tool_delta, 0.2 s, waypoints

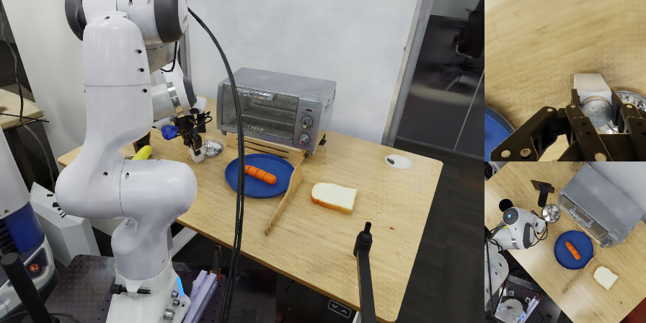R -172 687 1094, 17 98 12, -58 0 82, 34. Camera 736, 0 56 83, 100 0 0

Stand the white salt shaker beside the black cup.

R500500494500500500466
